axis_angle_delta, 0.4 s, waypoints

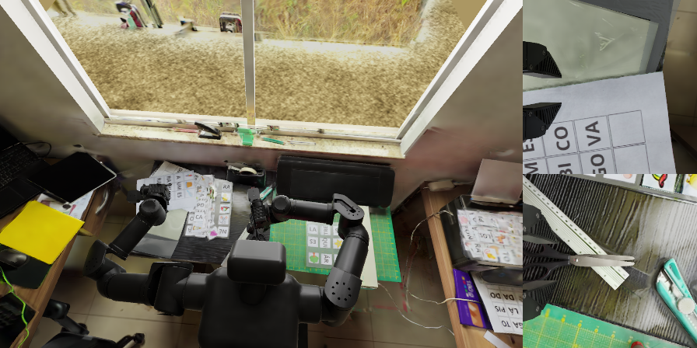R 332 15 46, 2 6 -100, 27 -96 -6, 47. L 408 471 52, 7 6 -100, 99 12 8, 31. Camera -91 -24 1310, 50 3 -87, 8 -100 1

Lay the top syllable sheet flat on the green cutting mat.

right position: 0.0 0.5 -1.3; rotation: -0.85 0.28 -0.45 3.9; gripper: 4.6
left position: 0.2 0.8 -0.9; rotation: -0.37 0.35 0.86 10.5; gripper: 3.0
